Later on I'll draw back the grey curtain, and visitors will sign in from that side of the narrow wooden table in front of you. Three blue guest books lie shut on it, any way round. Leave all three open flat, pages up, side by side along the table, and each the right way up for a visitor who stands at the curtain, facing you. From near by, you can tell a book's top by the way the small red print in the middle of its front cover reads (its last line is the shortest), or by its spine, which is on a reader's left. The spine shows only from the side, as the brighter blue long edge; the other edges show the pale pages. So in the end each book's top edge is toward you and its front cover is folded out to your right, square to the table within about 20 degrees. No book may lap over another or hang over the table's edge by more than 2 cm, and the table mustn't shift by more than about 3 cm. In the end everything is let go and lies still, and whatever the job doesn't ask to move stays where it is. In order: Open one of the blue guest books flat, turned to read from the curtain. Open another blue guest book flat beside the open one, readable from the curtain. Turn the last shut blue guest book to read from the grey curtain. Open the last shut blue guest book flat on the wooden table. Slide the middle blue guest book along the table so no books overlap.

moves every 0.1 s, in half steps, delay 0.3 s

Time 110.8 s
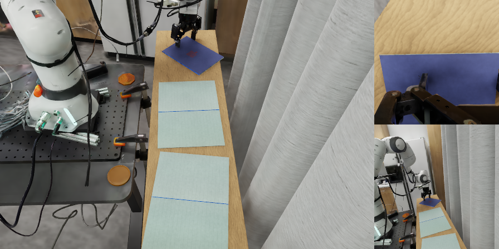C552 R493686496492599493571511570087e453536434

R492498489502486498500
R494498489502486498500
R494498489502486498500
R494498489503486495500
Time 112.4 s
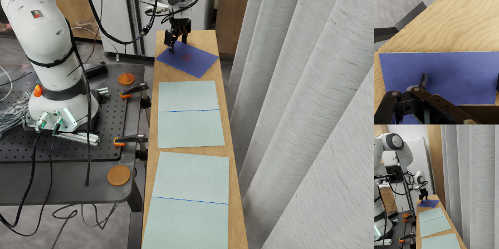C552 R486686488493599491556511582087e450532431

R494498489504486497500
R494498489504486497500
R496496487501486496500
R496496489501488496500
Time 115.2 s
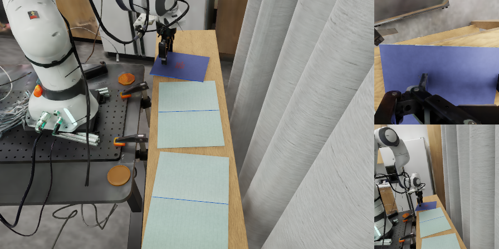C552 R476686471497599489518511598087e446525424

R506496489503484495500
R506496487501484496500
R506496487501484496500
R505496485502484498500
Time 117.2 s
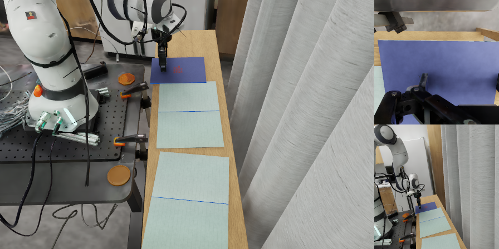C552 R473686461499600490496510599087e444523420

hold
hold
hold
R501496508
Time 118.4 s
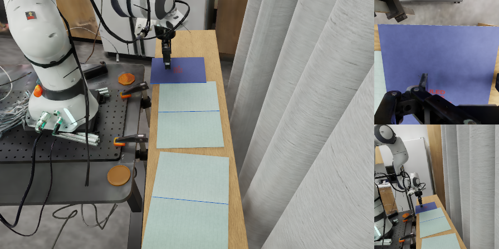C552 R478684462502599487495513599087e444522420

R527500513480504504500
R522504510481504506500
R522506510481504506500
R518506511483504505500
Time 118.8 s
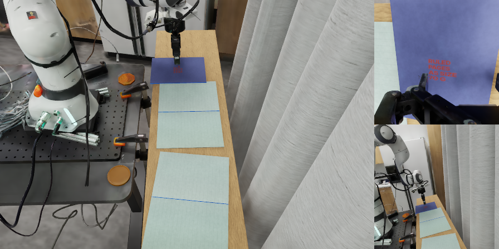C552 R487679462504597475496525597087e443523421

R510514512487504506500
R502520510491504506500
R496524509493502505500
R493524507495502505500
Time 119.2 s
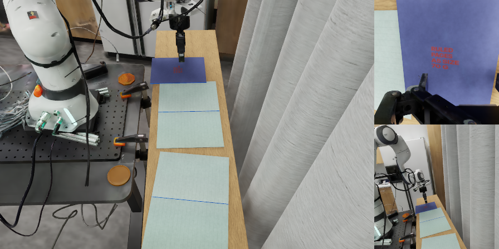C552 R491678462504595469496531595087e445524422

R493522507495502505500
R495520507494502503500
R495520507
R497520507
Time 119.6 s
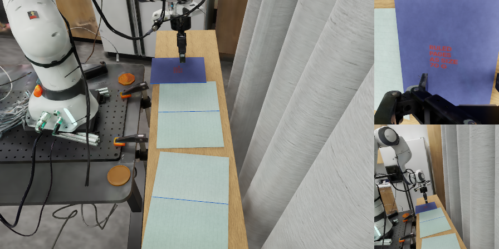C552 R492680462503594467496533594087e446525424

R497520509
R497520509
R497518509
R497518509
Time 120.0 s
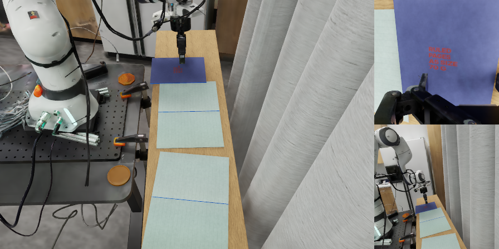C552 R491681462503594467496533594087e447526424

R499516508
R499516508
R499516508
R499514508
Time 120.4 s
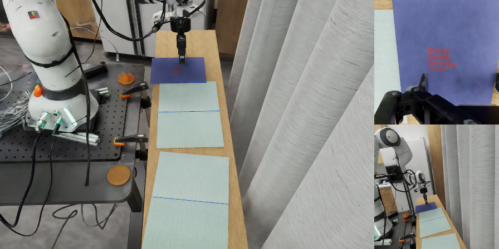C552 R491681462502594466496534594087e448527425

R499512506
R499508504
R500504500
hold
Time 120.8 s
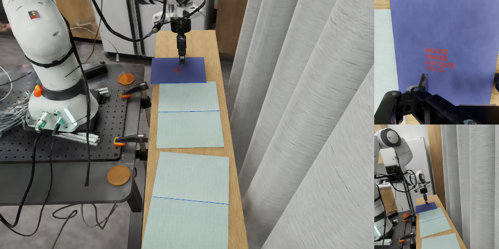C552 R491683463502594466495534594087e448527426

hold
hold
hold
R499502492
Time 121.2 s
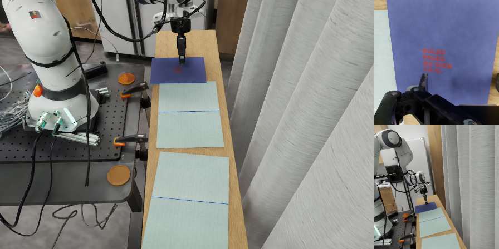C552 R491683463502594465496535594087e449528427

R500500488
R499500484
R500500480
R500500478
R499498474
R497496474
R495492472
R500500500
hold
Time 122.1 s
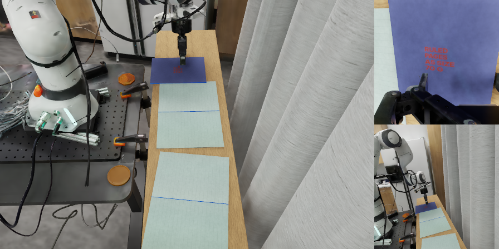C552 R492683463502593465497535593087e449528426

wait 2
R500500498
R499500494502498502500
R500498490
R500498488
R501494484
R500492480
R500484476
R499478474
R497466470
R494454469
R494440465
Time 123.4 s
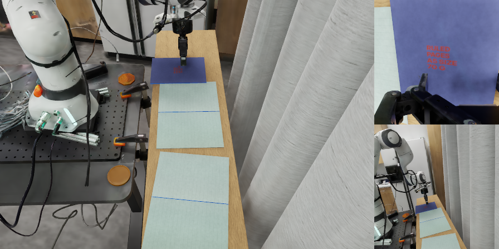C552 R493683461502593464498536593087e449528426

R491432463
R489426459
R484424456
R483426452
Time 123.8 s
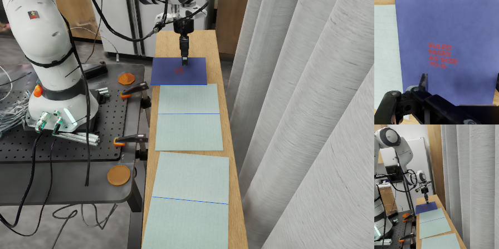C552 R494680459502593465497536593087e447526424

R481426449
R480428445
R479430441
R479434439
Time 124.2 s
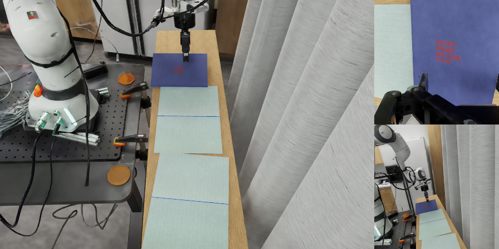C552 R495672455502594465497535594087e442521419

R481436438
R480450445
R481460453
R481472461
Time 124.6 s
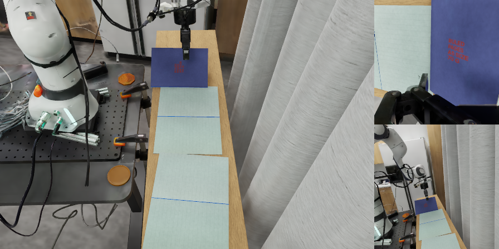C552 R495665448502593464497536593087e436517415

R481478465
R484480468
R485480470
R487480474
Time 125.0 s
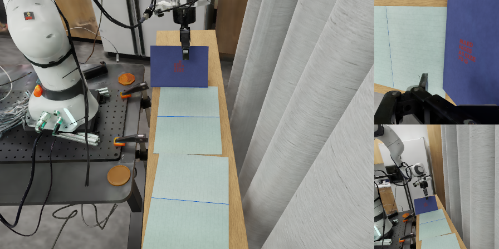C552 R495661443502593464497536593087e431515411

R486482480
R487484484
R486484488505498503500
R486486490505498503500
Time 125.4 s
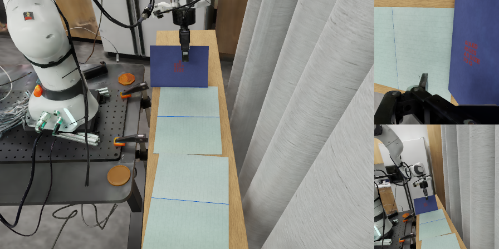C552 R495660440502593464497536593087e430514410

R488486490
R488486490
R490486492
R491490496
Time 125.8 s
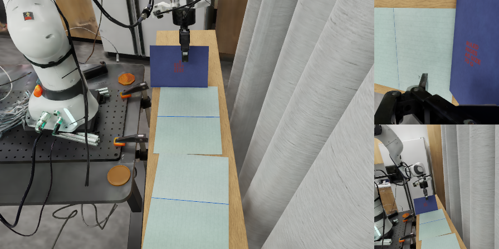C552 R495660439501593464497536593087e429514410

R494494499
hold
R499502504
R501504506
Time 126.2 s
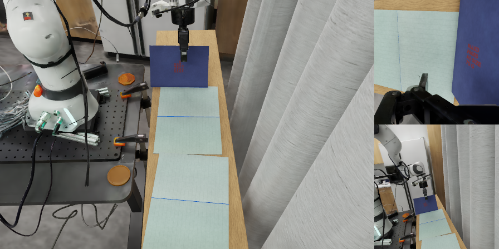C552 R493658438501594465496535594087e426513408

R503504506
R503504504
R505504503
R505504503
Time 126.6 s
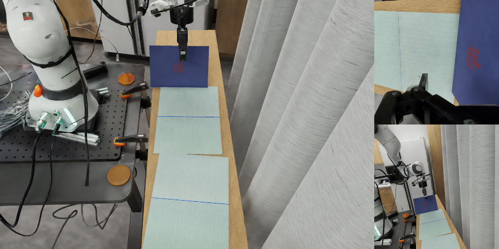C552 R493658438501594465496535594087e425513408

R503504504
R503504504
R502504502
R502504502
R502504502
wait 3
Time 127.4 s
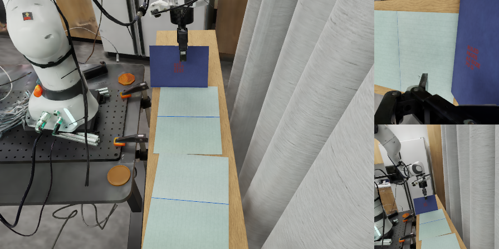C552 R493658438501594466496534594087e426513408

hold
hold
hold
hold
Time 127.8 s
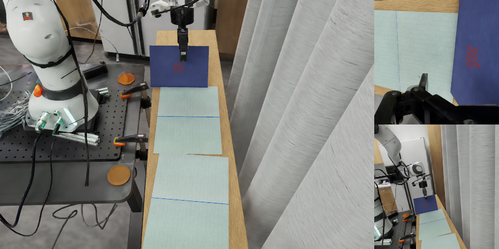C552 R493659438501594466496534594087e426513408

hold
R491484504500500498481
R481472509500500498481
R480466512500500498463
R481462509500500498473
R484464503498500498460
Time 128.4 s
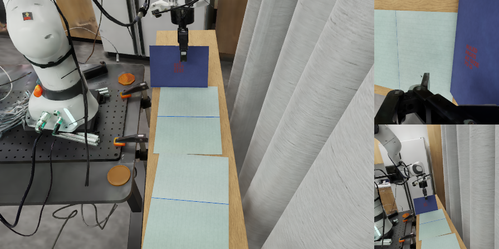C552 R493658439501594466496534594078e426513408

R486470499498500498469
R486478499498500500463
R484484499500500502473
R483490497502500502477
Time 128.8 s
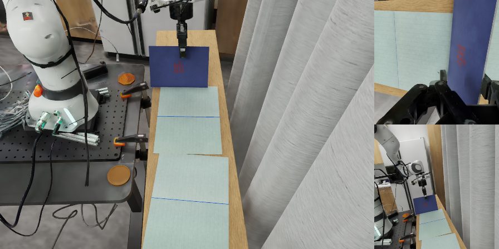C552 R493655441502594467496533594038e423512408

R484494493504500501487
R486494492
R486494492
R486494492
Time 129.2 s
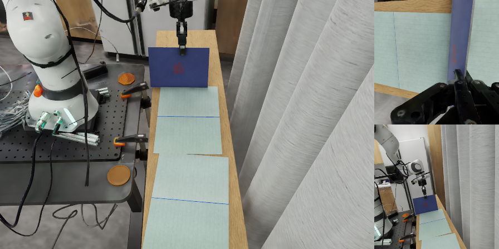C552 R493655441502595467497533595003e423512407

R486494492
R486494492
R489494494
R491494496
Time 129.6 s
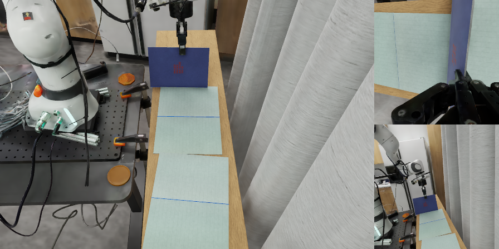C552 R492655441502595468498532595002e423512407

R494496499
R498496500
hold
hold
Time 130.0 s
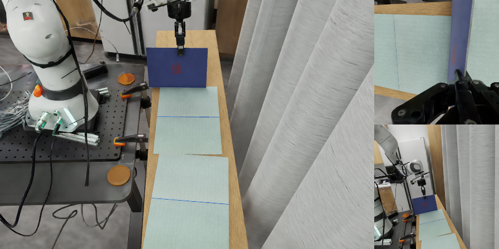C552 R491654440501595469497531595002e420512406

R503492508506500501498
R504486511514500501498
R508478531529500501498
R510472547541500501498
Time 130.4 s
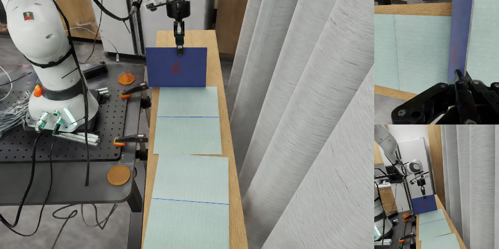C552 R490654440502595469496531595002e419511406

R512474567545500500498
R516478580545500500498
R516488591536500500498
R517498596528500499498
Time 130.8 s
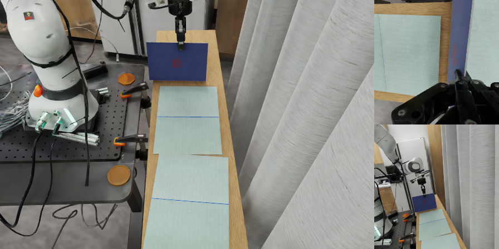C552 R491651446500599484497516599002e417511404

R515504571516500499498
R518510576516500501498
R525516585519500503498
R525516569514500501498
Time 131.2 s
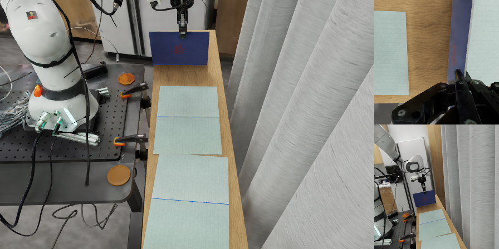C552 R493648458501600504497496600002e416511403

R526528566521500502498
R526536564529502503498
R523540539539502503498
R522540510543500502498
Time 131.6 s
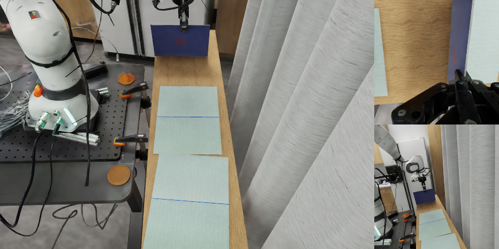C552 R494648467501599514496487599002e418511405

R520542478527500501514
R517544458508500501507
R515552447498500500524
R510562443494500499515
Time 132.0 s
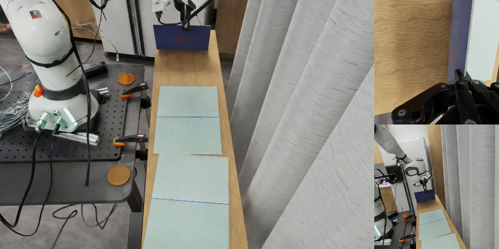C552 R495652472499594533497466594003e423512408

R508578442496500501529
R508590442496500501520
R509576458496500501511
R510578466496500503510
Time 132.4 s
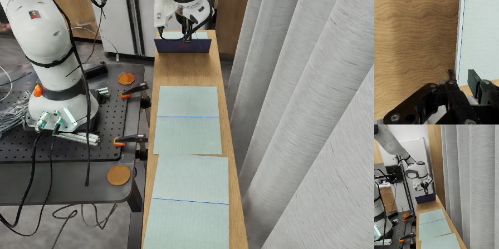C552 R496657464500593536497464593027e426513409

R510576476496500503509
R514570485498500502509
R516568489
R517562495
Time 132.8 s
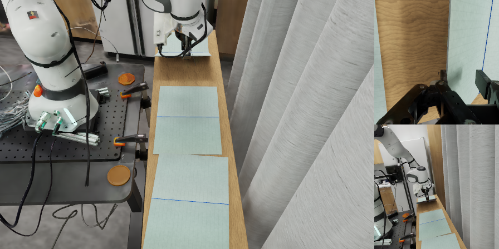C552 R495667456500594535497465594047e432515411

R518556499
R516548501
R515538505
R514528501
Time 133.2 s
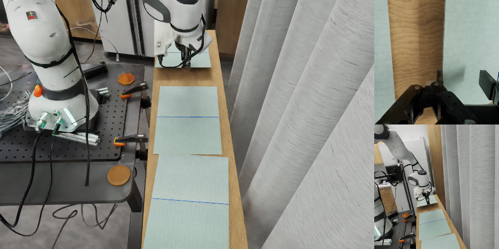C552 R495674453499594535496465594052e438518414

R514520498
R513514494
R512510490
R510510490
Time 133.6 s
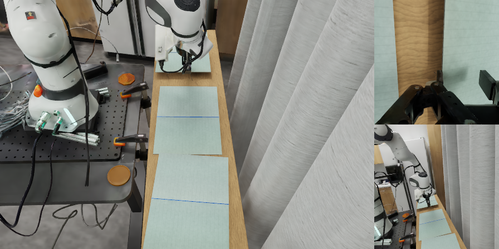C552 R496677452499594534496466594052e442520415

R507510495
R506510497
R504510501
R502510502
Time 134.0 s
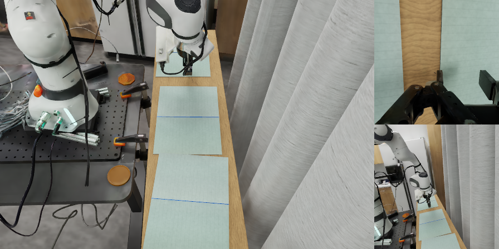C552 R497678450499594534496466594052e442520415

R502510502
R502510502
R502510502
R503510504
R503508504
R505506505
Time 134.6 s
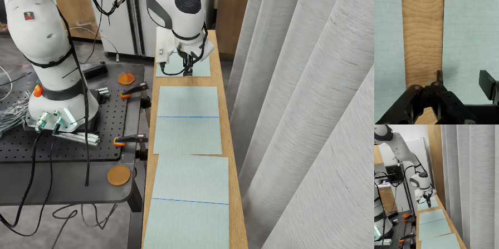C552 R497678449500594534497466594052e443520415

R505504503
hold
hold
hold
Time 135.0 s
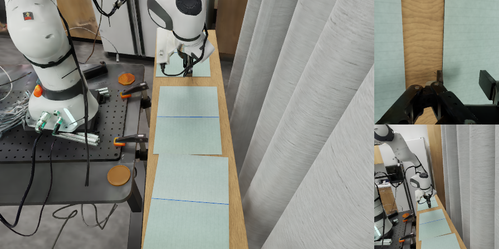C552 R497679450499594534497466594052e444521415

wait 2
R499486494498502498506
R500472488498502498506
R500462465492502499510
R498452443487502498505
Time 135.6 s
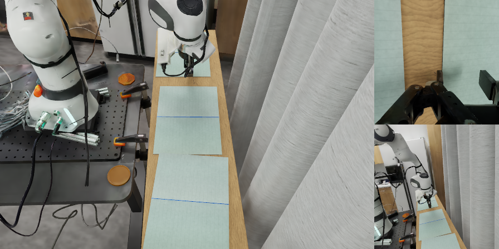C552 R498679450499594534496466594052e444521415

R494458420479504498509
R487466407475504498505
R484476399471504497510
R482482398467504498505
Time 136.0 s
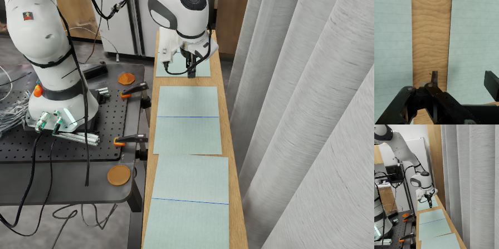C552 R500677445498596529496470595063e442520413

R481486428475504498500
R482486432477504498505
R485486428475504496505
R487488437479504496500
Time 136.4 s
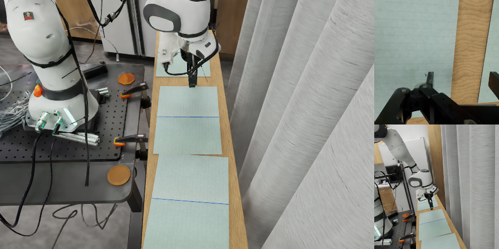C552 R500675430499599514496486599073e438517409

R485488429477504496500
R485488426473504497500
R486488435477504498500
R485490429475504498509
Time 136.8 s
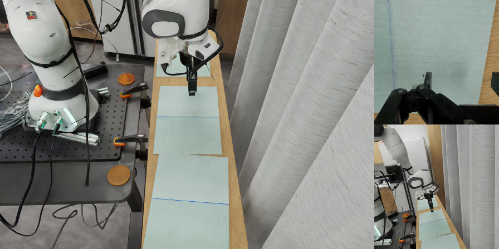C552 R500674419500600500495500600078e437516407

R485490428474504501509
R485490428472504501507
R489506451480504502500
R495520472488504502500
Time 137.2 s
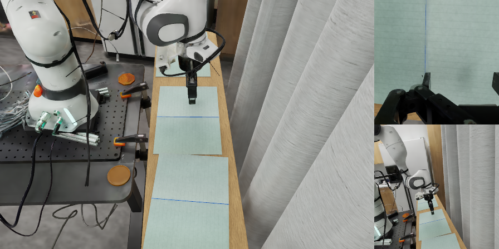C552 R500674407502599486495514599084e437516405

R496530489492504501500
R499536492494502501500
R503530495
R504526497
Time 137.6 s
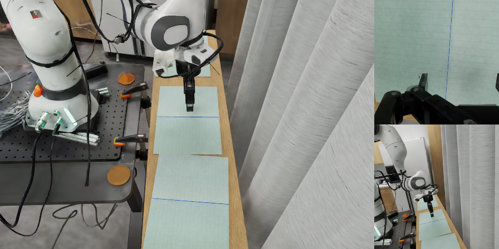C552 R499676400502598478496522597088e438516404

R506522497
R506518499
R504514499
R504512501
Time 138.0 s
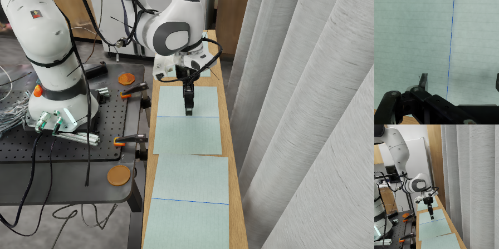C552 R498680399501597476496524597088e442519407

R504510501
R504510501
R502510502
R502508502
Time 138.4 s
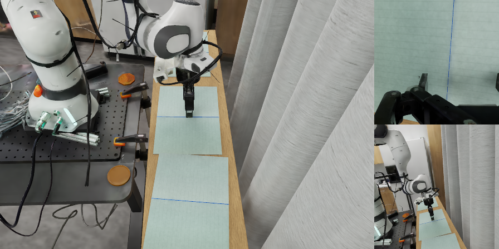C552 R498682399501597476496524597088e445520409

R502508502
R502508502
R503506504
R503504504
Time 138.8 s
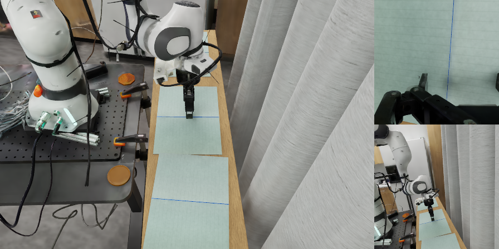C552 R498683399501597476496524597088e446521410

R503504504
R503502504
R503502504
R503504504
